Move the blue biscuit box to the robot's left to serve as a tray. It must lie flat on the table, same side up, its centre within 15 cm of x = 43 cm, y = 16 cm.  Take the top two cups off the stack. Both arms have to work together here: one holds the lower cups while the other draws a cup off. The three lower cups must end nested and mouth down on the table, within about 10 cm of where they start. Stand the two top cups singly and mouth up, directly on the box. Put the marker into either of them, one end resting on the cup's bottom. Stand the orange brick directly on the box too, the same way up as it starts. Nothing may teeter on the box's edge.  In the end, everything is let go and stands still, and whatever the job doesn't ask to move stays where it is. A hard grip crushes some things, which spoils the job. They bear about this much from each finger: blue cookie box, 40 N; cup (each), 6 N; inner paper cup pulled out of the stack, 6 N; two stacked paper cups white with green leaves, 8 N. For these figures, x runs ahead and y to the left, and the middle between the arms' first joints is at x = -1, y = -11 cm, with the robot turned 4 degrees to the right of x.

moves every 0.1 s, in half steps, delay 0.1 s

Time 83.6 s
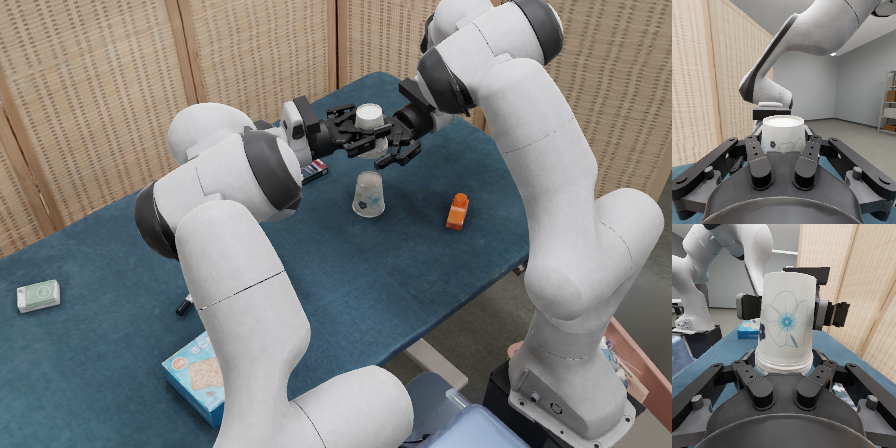C545 R512732530419517444442495582085e557642479 L524713535594489531532500405056e462653416

hold
hold
hold
hold
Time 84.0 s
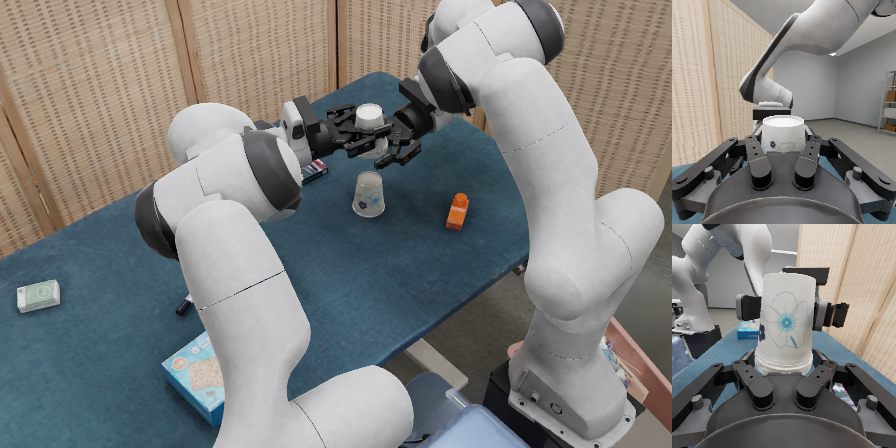C545 R511732530419517444443495582085e557642479 L524713535594489531532500405056e462653416

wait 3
R502500499500500500485
R502500499500500500485
R500500500500500500488
hold
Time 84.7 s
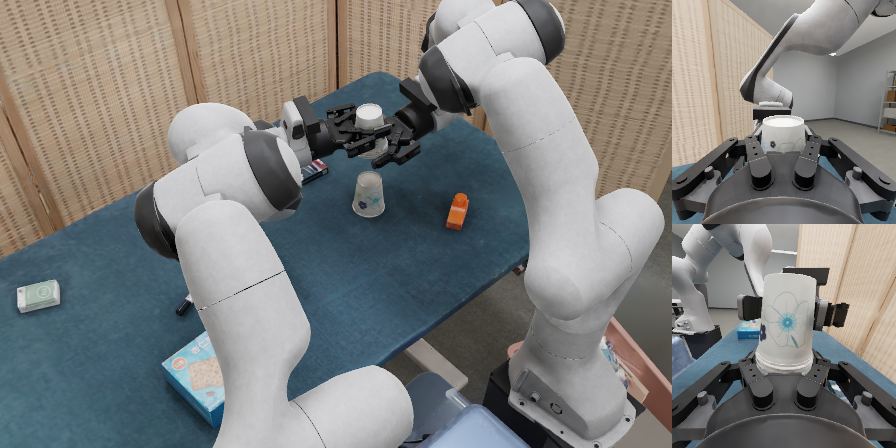C545 R512732530419517444443495582071e557642479 L524713535594489531532500405056e462653416

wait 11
L502494499
L500490500
L500484500
L500480500
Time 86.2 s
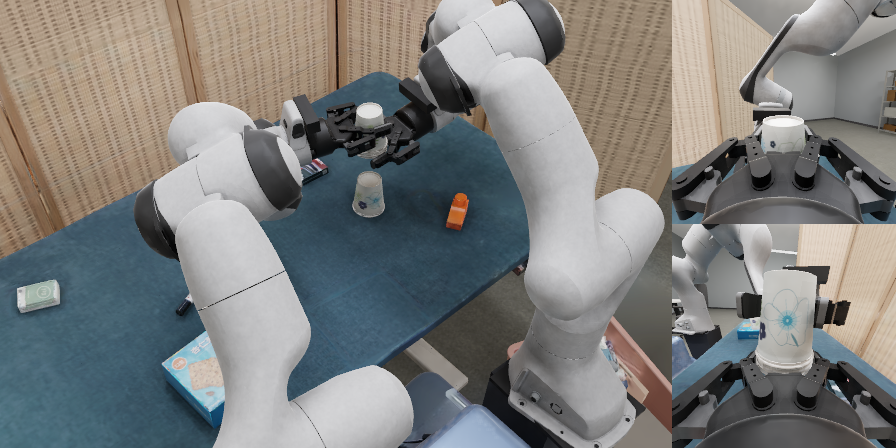C545 R512732530419517444443495582070e557642479 L524712536594490531532500405056e462652416

L499478498
L497474499
L497482499
L497494499
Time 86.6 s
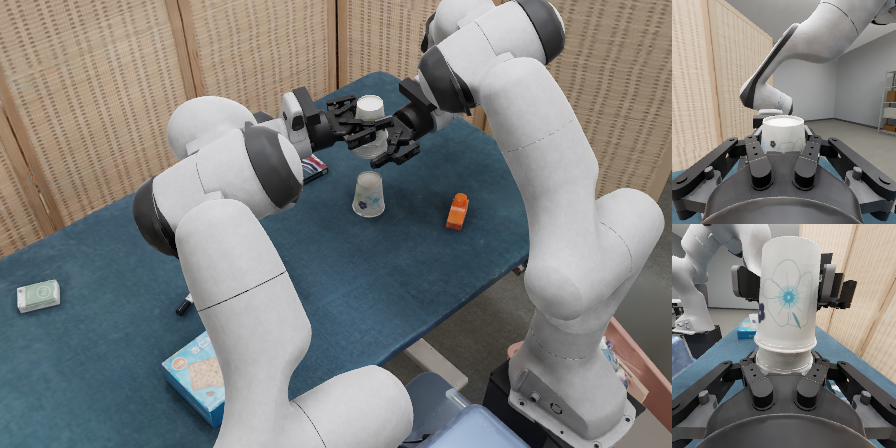C545 R512732530419517444443495582070e557642479 L524708536594490531532500405056e463650415

L499504498
L500502500
hold
hold
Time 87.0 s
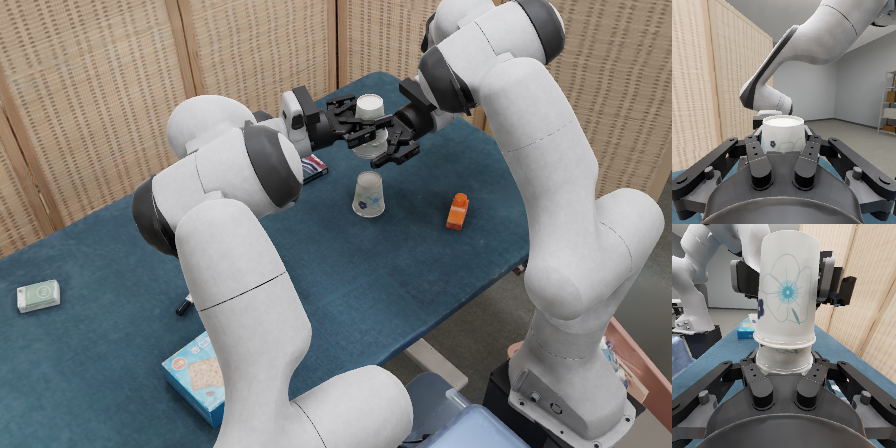C545 R512732530419517444443495582070e557643480 L524707535594490532532500405056e463649414

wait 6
R502520499 L500494500
R502540499 L500488500
R503562501 L500482500
R499566504 L499482498
R500554506502500499500 L499484498
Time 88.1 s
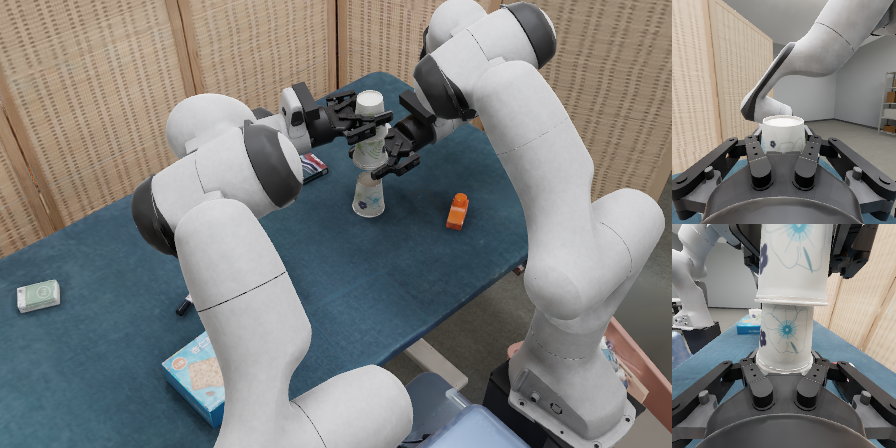C545 R512741530419517444443496582070e555647482 L524705536594489531532500405056e463649414

R502544506503500497500 L499486496
R501522504 L496486493496500499500
R499506503 L494486489493500498500
L483494472481500493500
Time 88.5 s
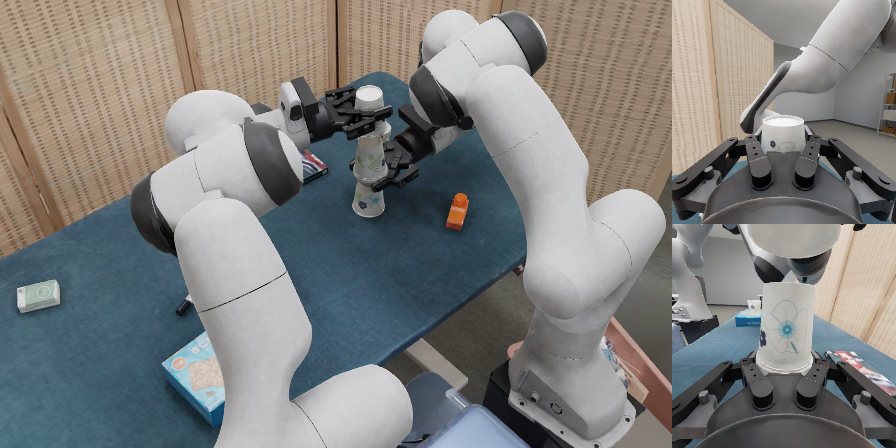C545 R512749530419519445443496582070e554652484 L524702535594489532532498405056e463647412

L472502459470500491500
L462508447465500490500
L462504447463500489500
L466504448463500489500
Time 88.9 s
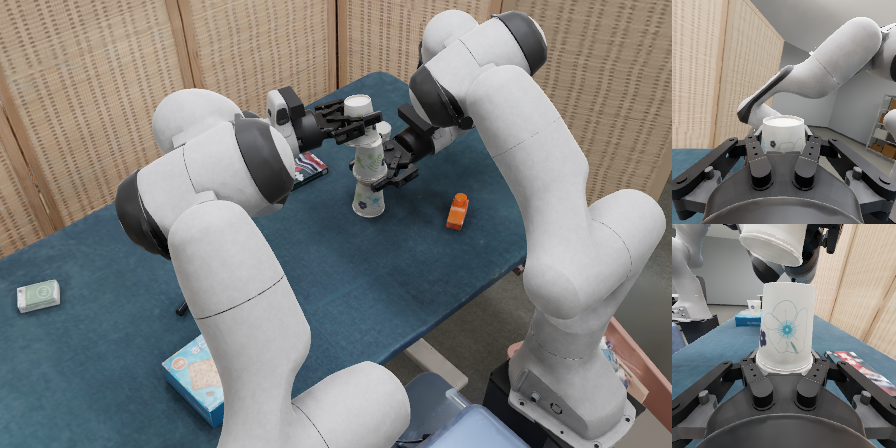C545 R512749530419519445443495582070e554652484 L518703528594490534531475408056e461641407

L466506448463500491500
L463506449463500491500
L463506449463498489500
L464506448465498488500
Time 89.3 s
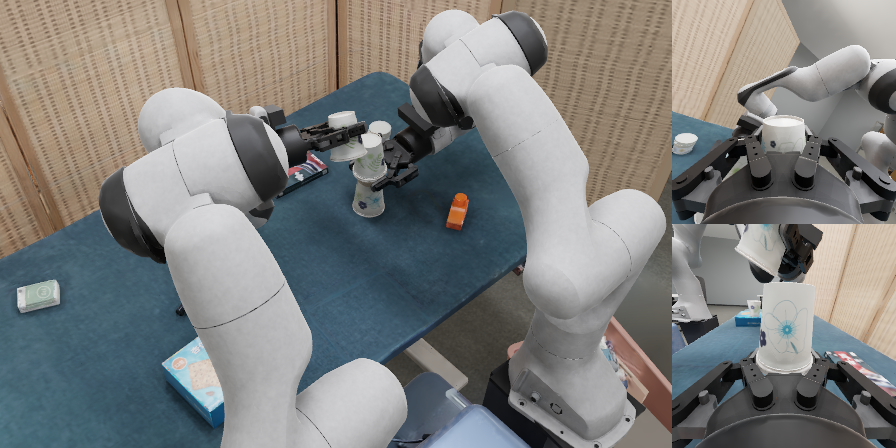C545 R512748531419519445443495582070e554652485 L510704518593492536528449419056e459635401

L466504446465500488500
Re491506499 L464504448463500489500
Re489508497 L463506449463500489500
L464506446463500489500
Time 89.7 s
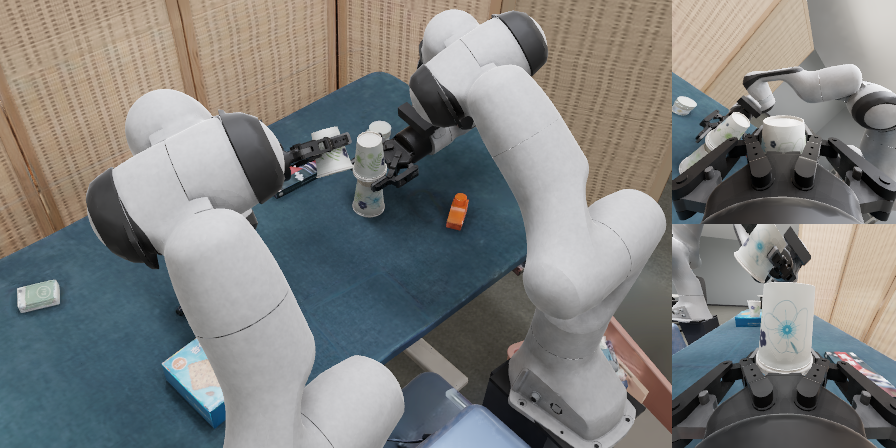C545 R512748530419519444443495582070e554652484 L503706508592494539523427436056e459630395

L464504446465500488500
L463502449465498488500
L464502448464498486500
L464502448464498486500
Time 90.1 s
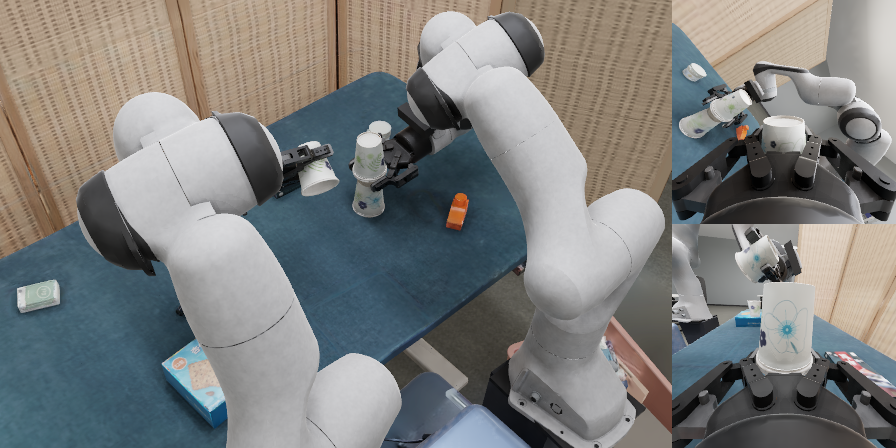C545 R512748530419519445443495582070e553653484 L495707498591496541515411458056e459626389

L464502446464496486500
L463502449464496486500
L466502446466498486500
L464502448465498484500
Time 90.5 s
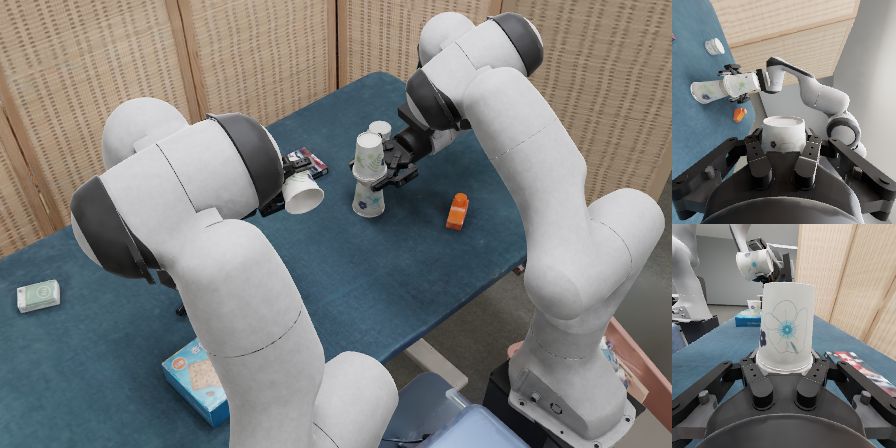C545 R512748530419519445443495582070e553653484 L488708488590498544506402483056e460622384

L463502449463496484500
L464502448464496486500
L464500448464498486500
L464500448466498486500
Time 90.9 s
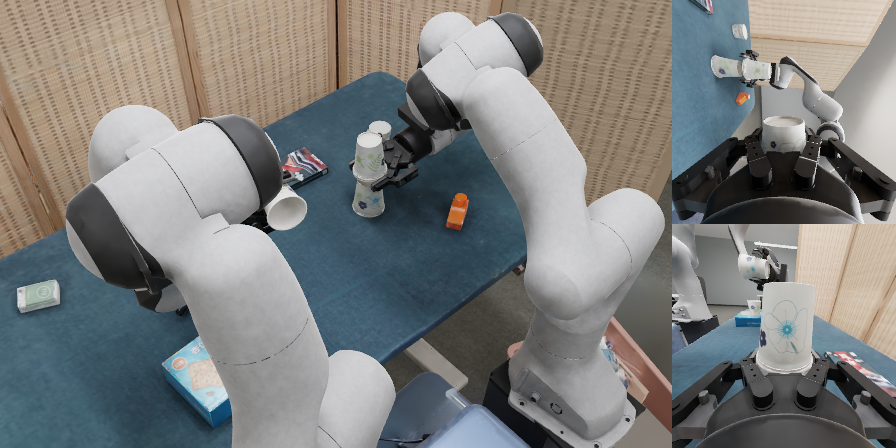C545 R512748530419519445443495582070e553653484 L480710478588500547495401510056e461619379

L463502449466498486500
Re491508499 L464502448464498486500
Re491508499 L464502448464498486500
L464500448465496484500
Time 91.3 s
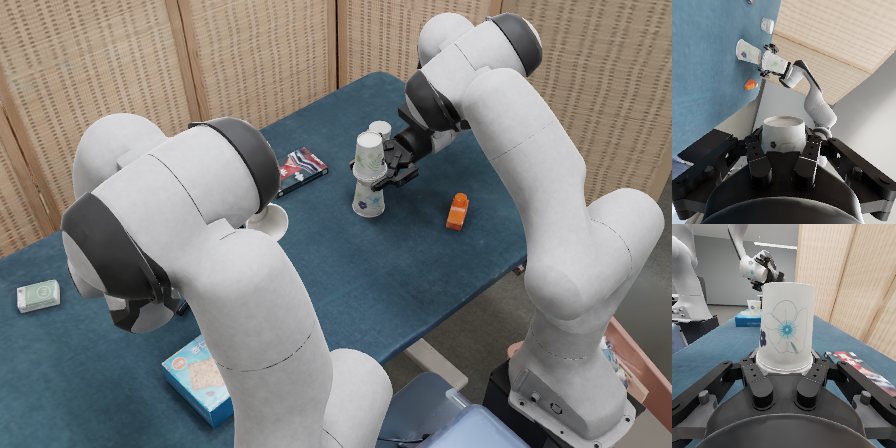C545 R512748530419519445443495582070e553653484 L473711468588503548484408535056e461617375

L464500448467494483500
L466502448467494483500
L465500450467494483500
L465500450467494481500
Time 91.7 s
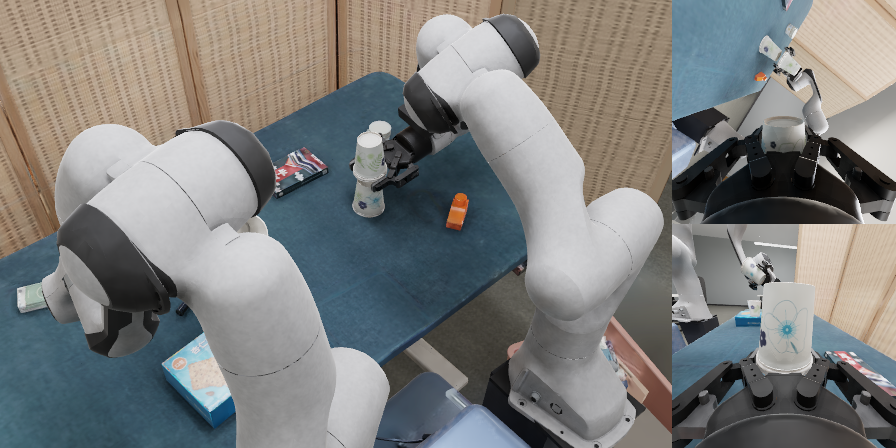C545 R512748531419519445443495582070e552654484 L465712458586505551471422556056e461616371

L465500450467494481500
L466502448467494481500
L464500448467494483500
L465500450467494483500
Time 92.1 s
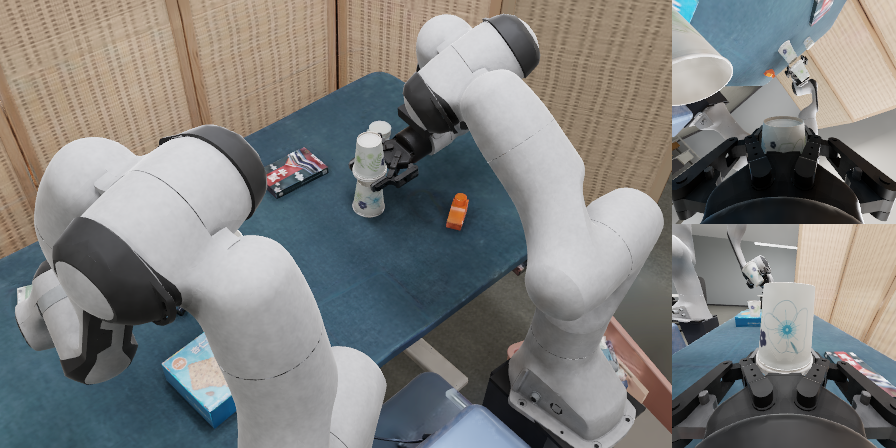C545 R512748531419519445443495582070e552654484 L458713449584506553459443571056e460616368

L465500450467494483500
L467500450467494481500
L464500448467494481500
L468502452467494481500
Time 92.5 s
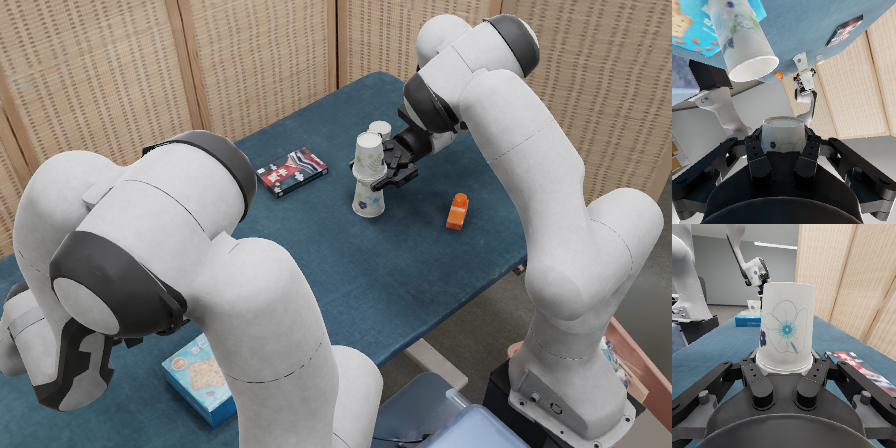C545 R512748531419519445443495582070e552654484 L450714439583508555449468580056e459615364

L469506455467496483500
Re491508499 L474514464469496483500
Re491508497 L475520468469496483500
L481544475482496491500
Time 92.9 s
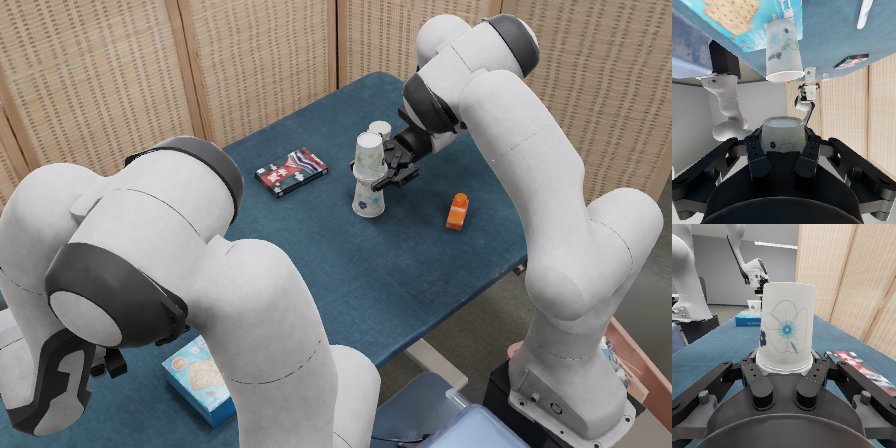C545 R512748530419519444443495582070e551654484 L444717430582511556444495583056e457616363

L485560480
L493546490
L497542497
L497538499
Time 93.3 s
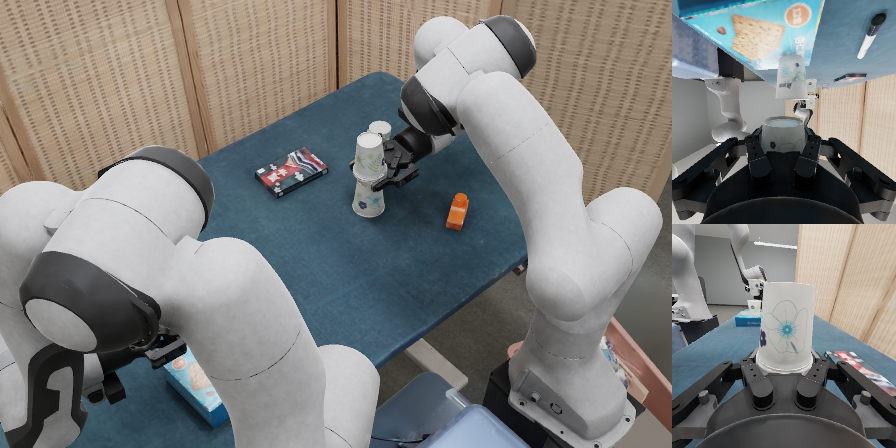C545 R512748530419519445443495582070e551654483 L442727427581512557443501582056e450620365

L499548498
L499542498
L498526501
L498518501
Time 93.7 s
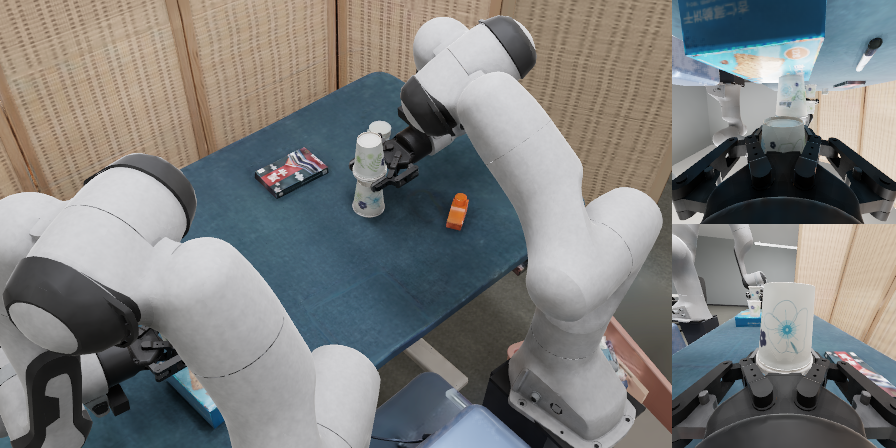C545 R512748530419519445443495582070e551654483 L442735427581512557443501582056e445624367

L500518500
L498516501
L498514501
L500512500
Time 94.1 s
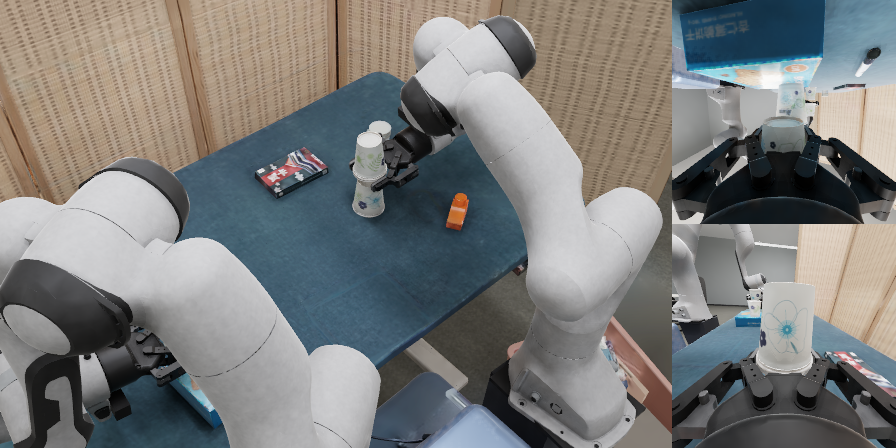C545 R512748530419519445443495582070e551654483 L442739427582512557443501582056e442627368

L500514500
L500512500
L498504501
hold
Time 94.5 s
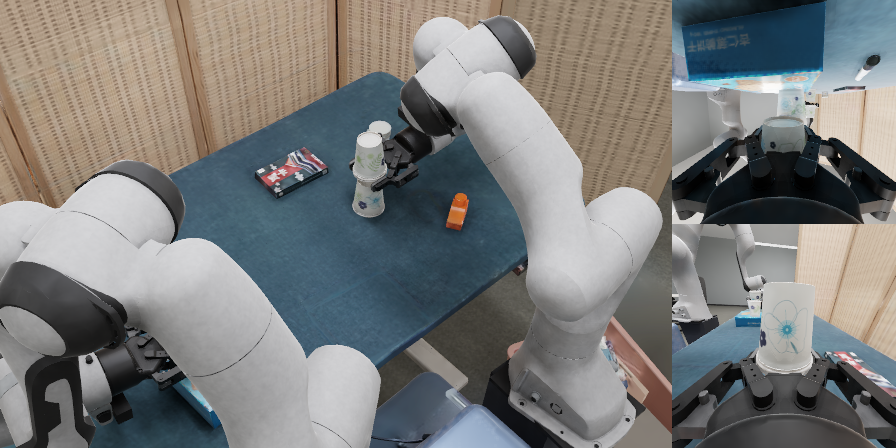C545 R512748530419519445443495582070e550655483 L442741427582512557443501582056e441628369

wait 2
R502518499499500503500
R502534499497500505500
R502550499497498505500
R501550502497498505500
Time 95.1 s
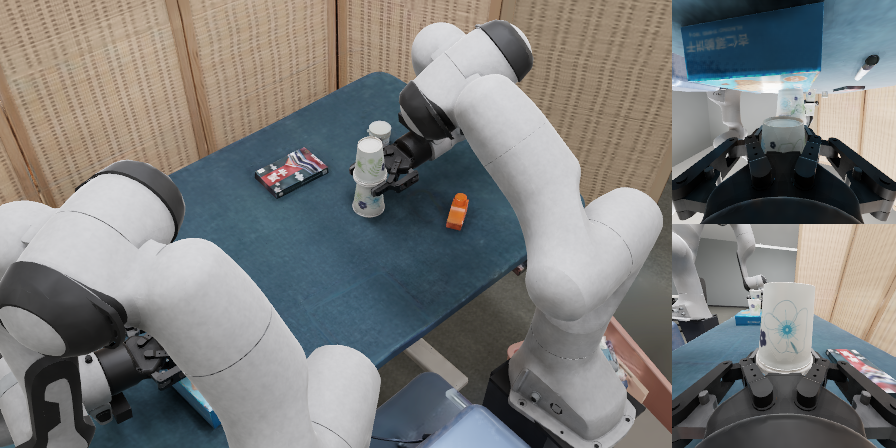C545 R513753530419517444443495582070e550658485 L442741427581512557443500582056e441628369

R499542504 L505518503
R499538504 L508534506
R501524502 L506532506
R499514503 L504526505
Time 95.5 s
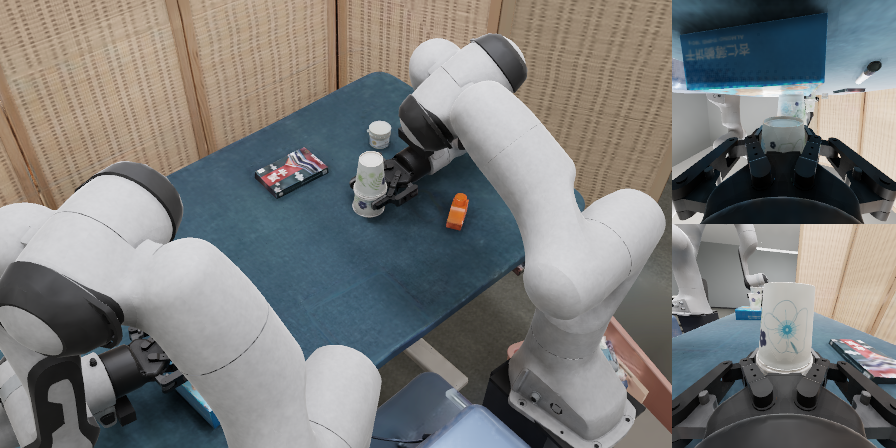C545 R513762530419515443442495582070e551665488 L443745427581512557443501582056e439630370

R499508503501502497500 L499520504502502499500
R499512503 L503526503
R498510501 L504524505
R498512501502500499500 L499516503
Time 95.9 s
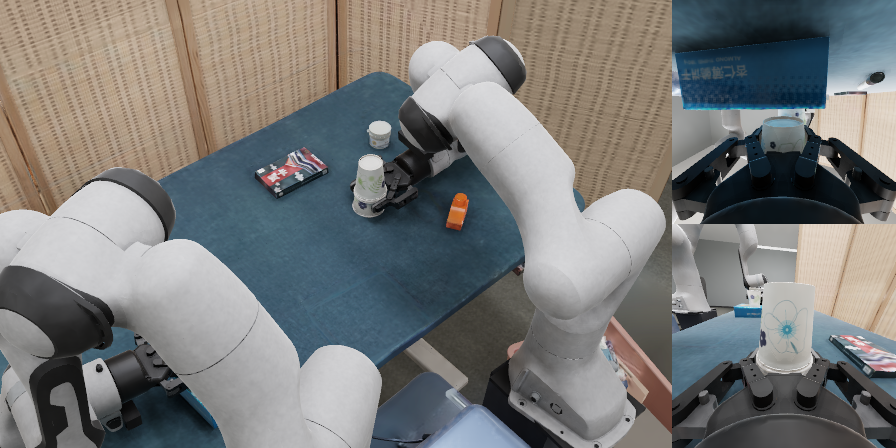C545 R513764530419516444443496582070e550667489 L444749428582511556443501582056e437633372

R501514502503500497500 L499512503
R501512502 L501514502
R501510502503500495500 L501516502
R501512502 L499516503
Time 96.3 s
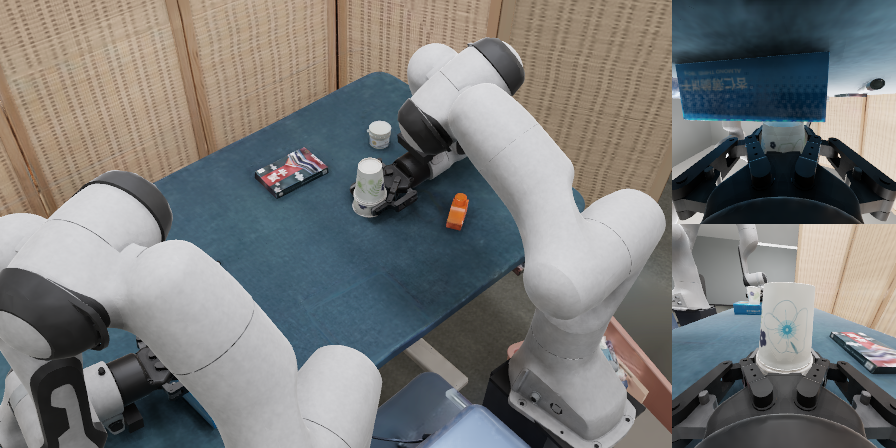C545 R513766530419518444443495582070e550668489 L444751428582511556443501582056e435635372

R500512500 L498512501
R499506498 L498508501
L498504501
R499500503502500499515 L498502501501500502529
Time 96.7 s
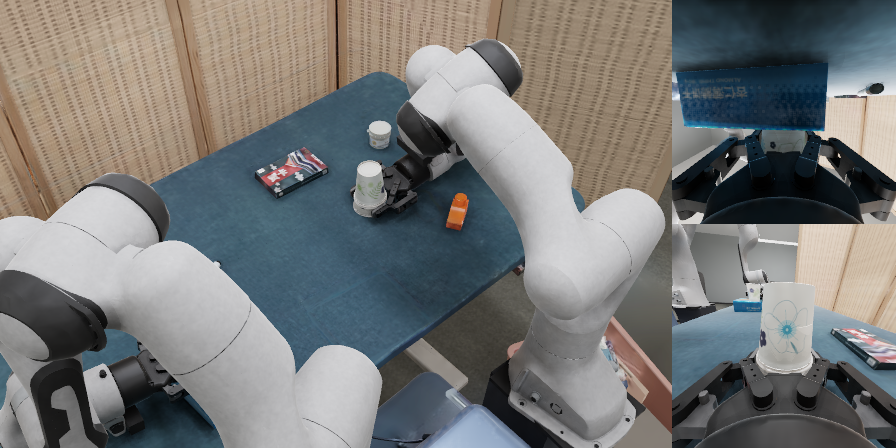C545 R513768530419520444443496582070e550668489 L444753428582511556443500582056e434636373

R499500503502500499515 L500504500500500500529
R501500502501500497512 L500502500500500500526
L501502502500500500517
L501500502500500500508
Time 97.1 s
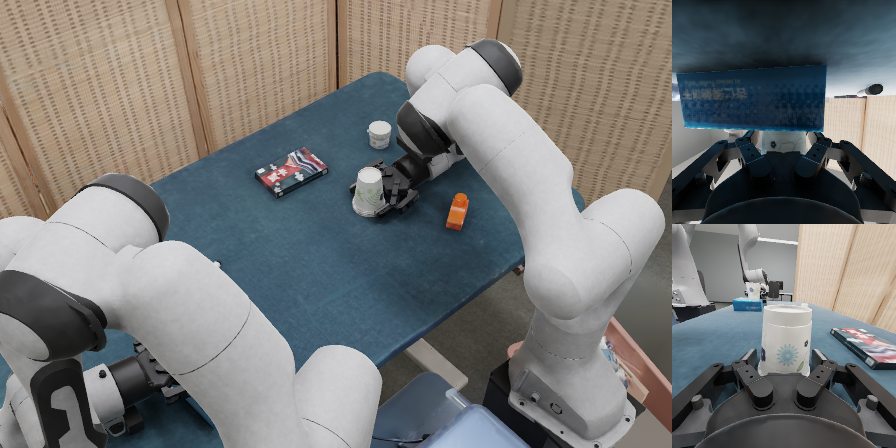C545 R513768531419521445443496582085e550668488 L444753428582511556443500582081e434636373

hold
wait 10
R511492507 L484498490
R524482515 L470494480
R533458523502498493500 L456488468
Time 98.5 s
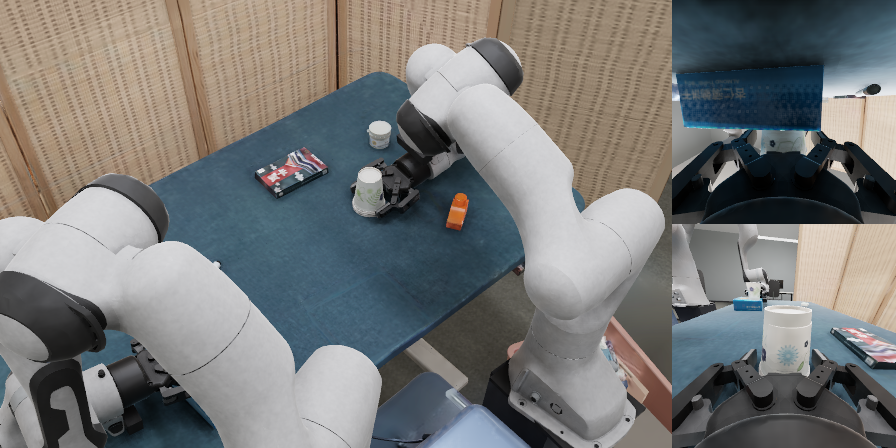C545 R514767531420522445443496582085e550667488 L442753428582512557443500582085e434636372

R536442526504496486500 L457482465
R519454515505496488500 L474488477
R513458508506496487500 L475480481
R519460507507496483500 L469472476
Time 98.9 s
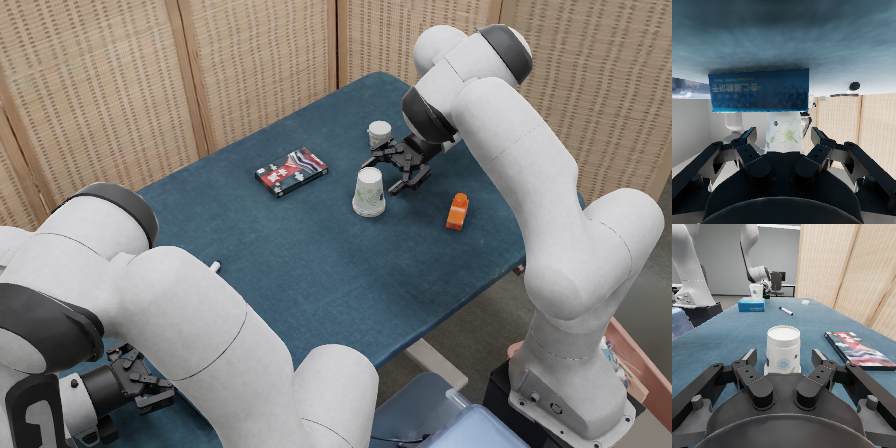C545 R520757536423529444440497580085e551659486 L435750422582512557443500582085e433636369

R526436517508496479500 L455460466
R514446512505498488500 L471472474
R509448503512498484500 L463468470497502503500
R508440499517496476500 L445458461494502508500
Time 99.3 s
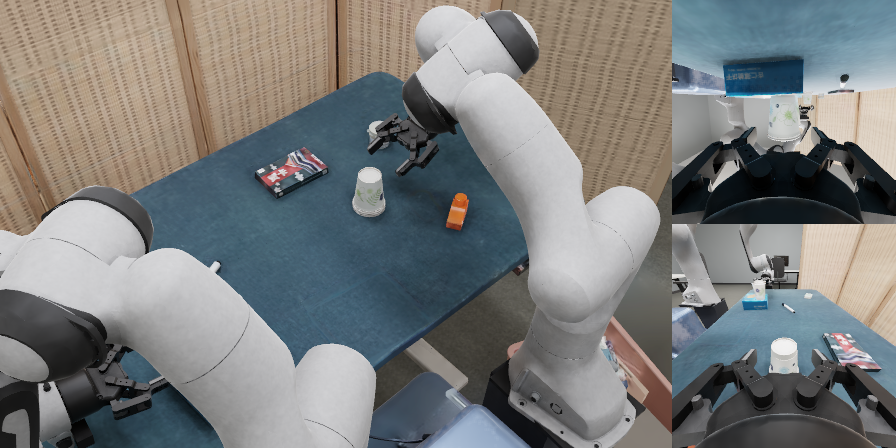C545 R524747538429542444438500579085e550649479 L427744417582512557443500582085e434633365

R502422499518496477500 L429444449492502513500
R497436499510498486500 L440450452491500511500
R508486498506498492500 L460470467491502511500
R504500501503498495500 L457472470493502511500
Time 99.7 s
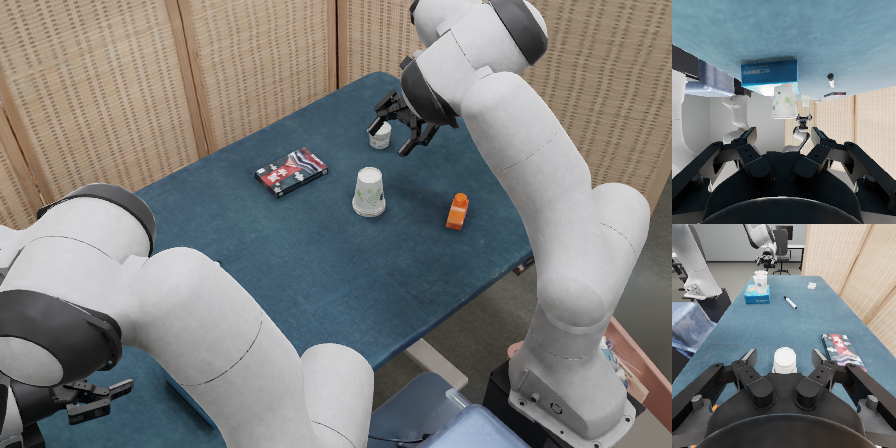C545 R524734539436555447437500577085e549640471 L415735409580522556443500582085e437629362

R498492501 L448464462491502511500
L449460460491500511500
Re482514497 L457466463493502511500
Re480516498 L466472473494502508500
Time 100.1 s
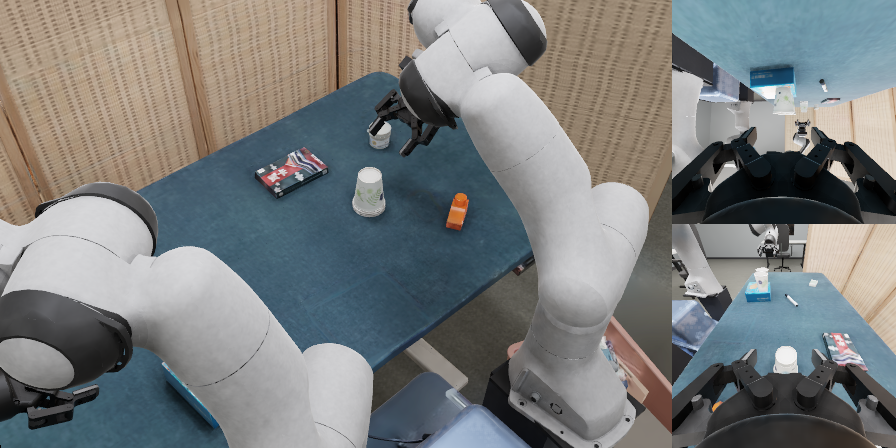C545 R525734538437557447436500577085e548640470 L404729402578532554443500582085e439627360

L472478478494502506500
L477484480496500506500
R501498504 L484486484
L487488485497500503500
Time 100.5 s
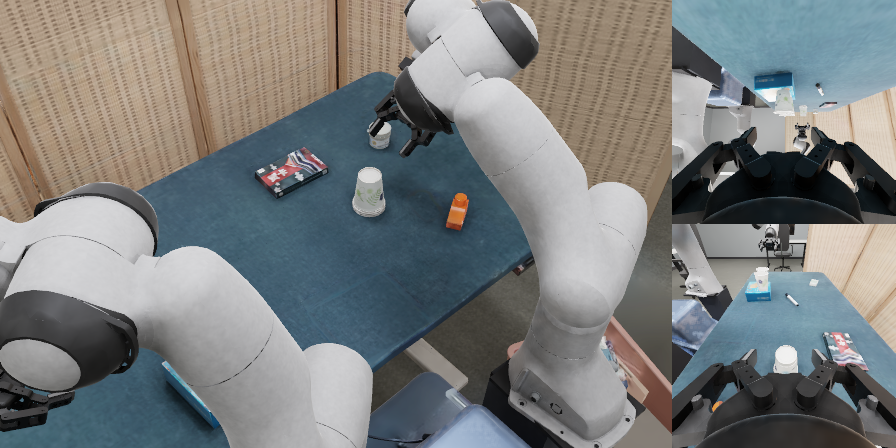C545 R525734539437557447436500577085e546642470 L398725398576538553443500582085e440626358

Re482514495 L490490489
Re477518495 L489490491
L493490490499502503500
L490492489
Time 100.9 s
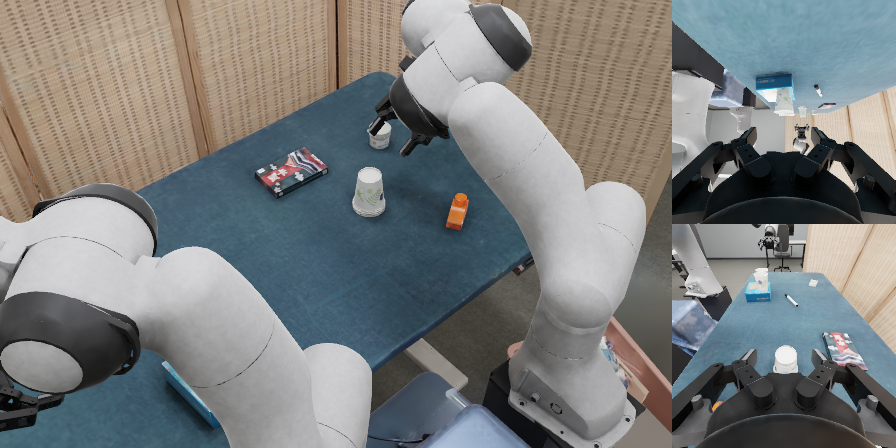C545 R524734538437557447436501577085e544643470 L395723396575540552443500582085e441626358

R503496501 L491492490497502503500
L496494493
Re486512494 L499496496
Re486512494 L501498497
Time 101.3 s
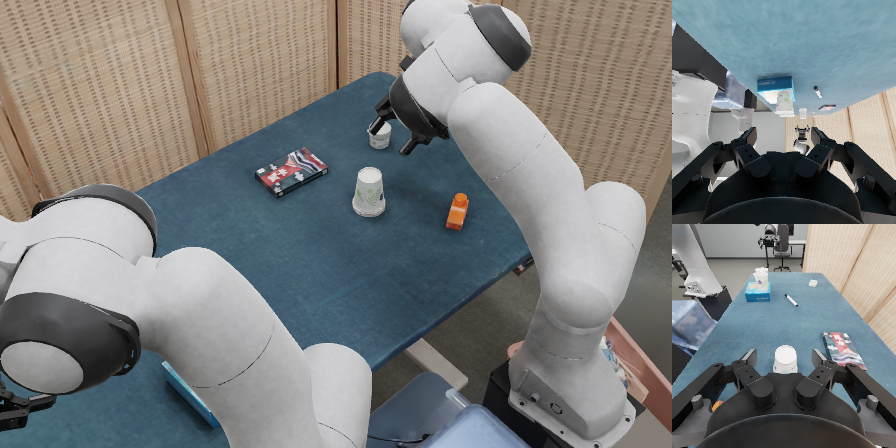C545 R525734539437557447436500577085e544644470 L394722395575542551443500582085e441626358

L503498497
L503498497
hold
hold
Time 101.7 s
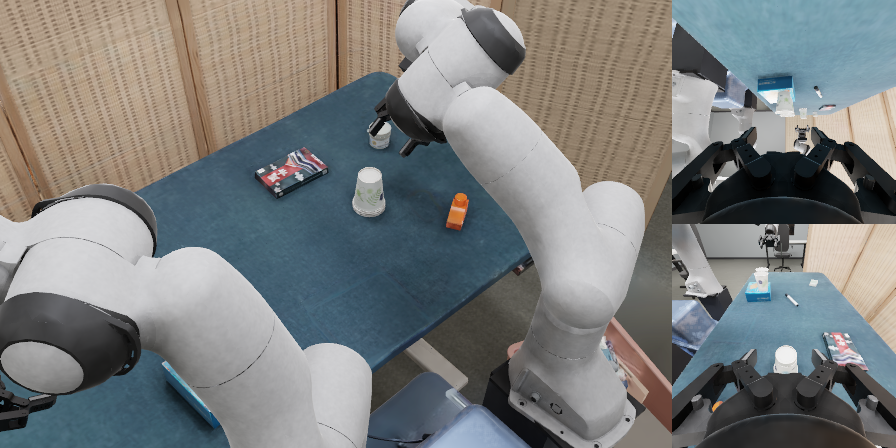C545 R525734539437557447436501577085e543645470 L394722394575542551444500583085e441626358

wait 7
R504502499e499498498
R515506495503500497500e504490494
R532510490506496494500e512476492
R548514480510492493500e523462486
R558514473512490492500e532450483
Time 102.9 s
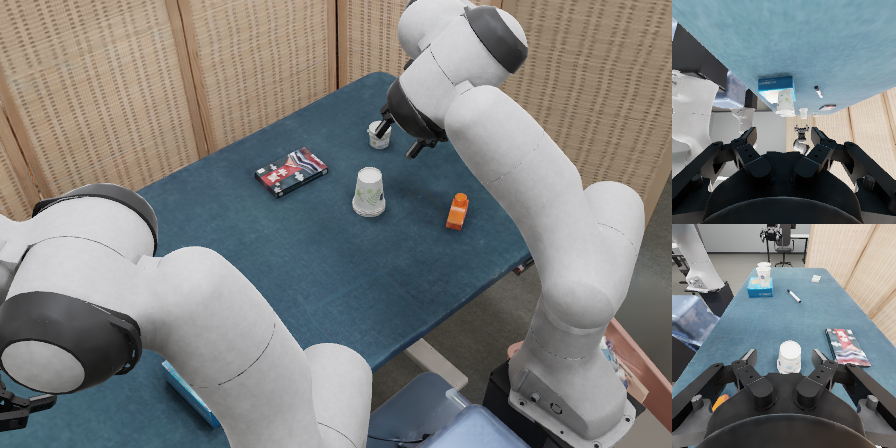C545 R530735537440561448434500575085e545641468 L394722394575542551444500583085e441625358

R571520465515486489500e539444479
R581522457517478486500e547440476
R585522452518470486500e556438472
R588524448519464488500e562438470
